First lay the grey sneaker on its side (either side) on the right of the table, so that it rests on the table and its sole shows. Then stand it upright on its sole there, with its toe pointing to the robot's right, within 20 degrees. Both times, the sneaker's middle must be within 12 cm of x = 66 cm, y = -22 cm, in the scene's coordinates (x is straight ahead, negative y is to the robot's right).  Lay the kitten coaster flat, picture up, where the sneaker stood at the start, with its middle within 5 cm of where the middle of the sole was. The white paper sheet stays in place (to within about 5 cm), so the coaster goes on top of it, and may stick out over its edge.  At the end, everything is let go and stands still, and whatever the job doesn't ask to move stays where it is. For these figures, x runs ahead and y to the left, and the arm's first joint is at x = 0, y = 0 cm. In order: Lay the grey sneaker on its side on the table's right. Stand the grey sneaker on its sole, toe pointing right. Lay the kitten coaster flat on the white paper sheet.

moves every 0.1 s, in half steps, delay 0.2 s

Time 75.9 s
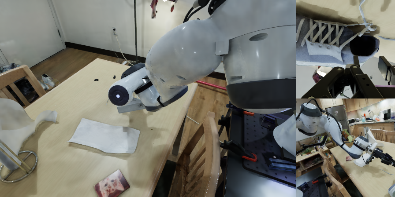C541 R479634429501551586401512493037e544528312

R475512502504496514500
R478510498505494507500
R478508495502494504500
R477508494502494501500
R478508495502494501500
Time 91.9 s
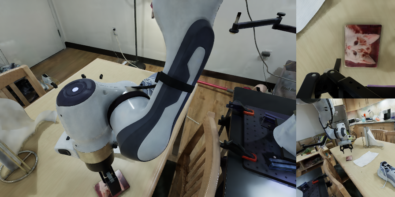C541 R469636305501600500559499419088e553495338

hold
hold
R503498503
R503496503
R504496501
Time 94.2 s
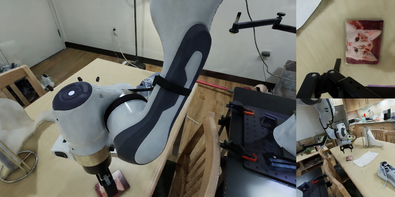C541 R468637304501600500559500419088e552496338

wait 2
R509528508499498502500
R518550515499496502500
R519560518
R508568515
R499568507
R490564502
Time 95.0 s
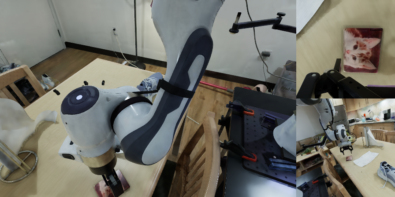C541 R472641307502600501560500420088e552497338

R486558498
R481550497
R477544496
R474540497
R474538497
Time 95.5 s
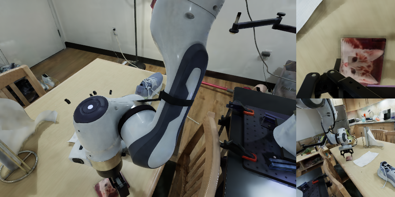C541 R475649307502600500560498420088e550501339

R474540497
R474540497
R476536498
R476532498
R476526498
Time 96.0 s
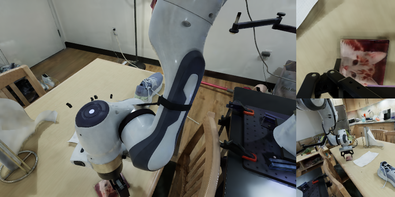C541 R474651307502600499560498420088e549503339

R476522498
R476522498
R477522496
R481520497
R487516497
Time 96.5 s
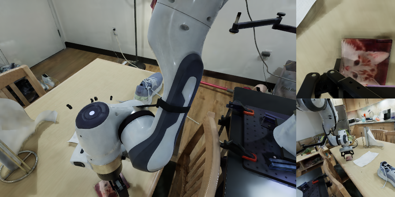C541 R473653307501600499561499420088e548504339

R493510499
R497502500
hold
R502494501
R502494501
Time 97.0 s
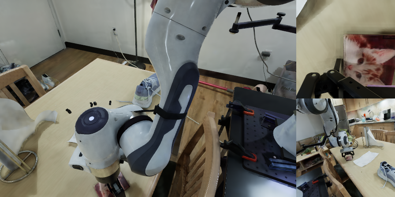C541 R471656307500600499560500420088e547507338

R504496501
R504496501
R504496501
R504496501
R504496501
R504496501
R504496501
R504496501
R504496501
R504496501
R504496501
R504498501
R504498501
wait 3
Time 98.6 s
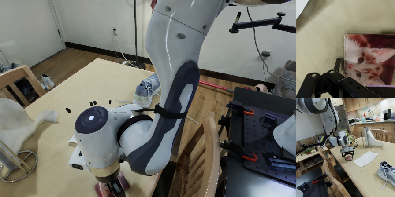C541 R471655307500600500560500420088e547507338

hold
hold
R500500500500500500460
R500500500500500500460
R500500500500500500460
R502498501501500498460
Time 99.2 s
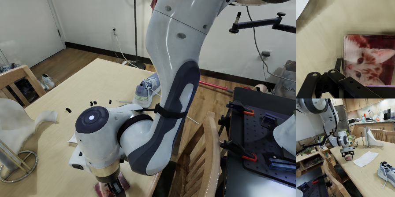C541 R471655307500600500560500420077e547506338

R503500500501500498460
R502500501501500498460
hold
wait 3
R499476504
R498452506
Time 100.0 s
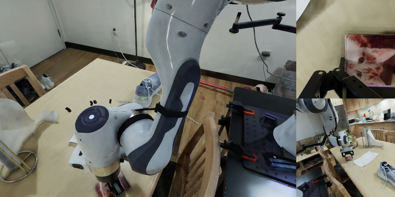C541 R472654307500600500560500420076e548505338

R495422537
R493400567
R495416587
R498440597
R501466592494496498490
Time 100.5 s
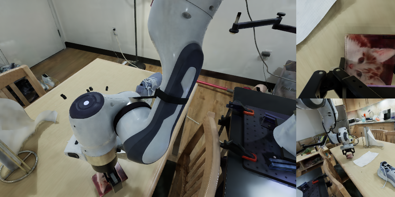C541 R469643315499600503559503419076e551500341

R504486558493494496490
R501502552491494498490
R495510553491494498490
R490516562493494499490
R489516551493496499490
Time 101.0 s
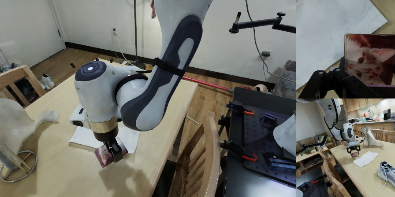C541 R469639333500600503559503419076e555495349

R486534538493496499490
R484550523493496499490
R481558513493494499490
R477560509493494502490
R472554508493494502490
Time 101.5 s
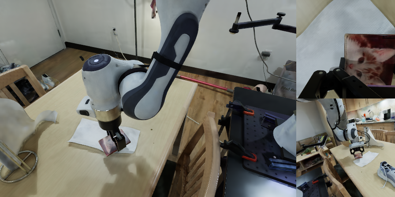C541 R470642342501600503559502419076e555497354

R470548508493494505490
R468540507493494505490
R469536506495496506490
R472534503495496506490
R473536498495494506490
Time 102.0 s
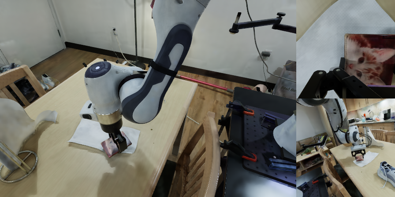C541 R470648344503600502559500419076e553502355

R474536497495494506490
R474532497495494506490
R474528497496494505490
R473522498496494505490
R473520498496494505490
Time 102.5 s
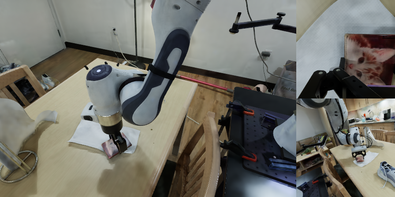C541 R470650345502600501558500419076e553504355

R474518497496494505490
R477518496496494505490
R480518496496496505490
R485514496
R491508495
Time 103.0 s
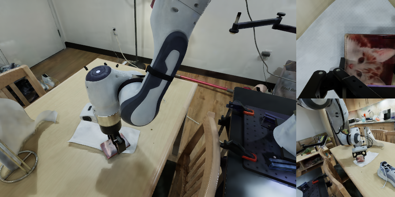C541 R468652345501600501560500420076e552506356

R497502497
R498496499
R501494498
R503494500
R504496501
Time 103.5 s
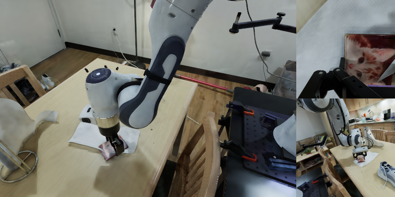C541 R466653344500600499560500420076e551508356

R504496501
R504496501
R504494501
R504494501
R504494501
R504494501
R506496499
R506498499
R506498499
R506500499
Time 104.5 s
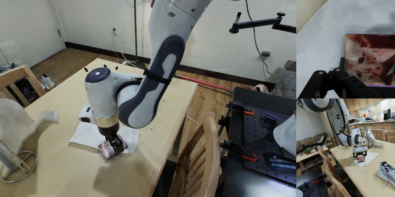C541 R466653344500600500560500420076e551507356

R506500499
hold
hold
R500500500500500500514
R497500500500500500513
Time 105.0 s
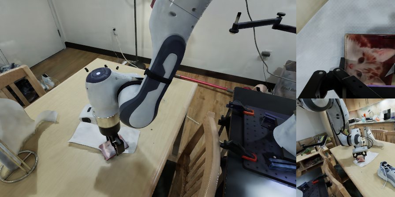C541 R467653344500600500560500420076e551507356

R497500500500500500513
R497500500500500500507
hold
hold
hold
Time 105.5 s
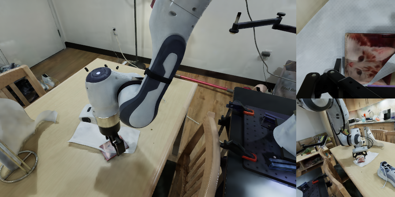C541 R467653344500600500560500420088e552506355

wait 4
R500486500
R500472500
R500438500
R504406498
R508374496
R515352497
R521386499
R526430503
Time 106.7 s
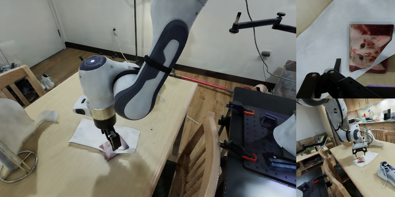C541 R463638344499600500559501419088e555499355

R527472502
R524498499
R520506498
R511504499
R506500499
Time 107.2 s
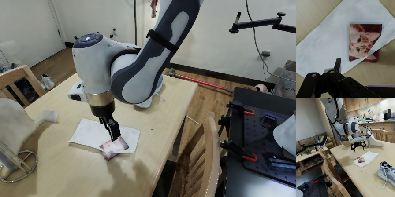C541 R466629344500600501560501420088e559491354

hold
hold
hold
hold
hold
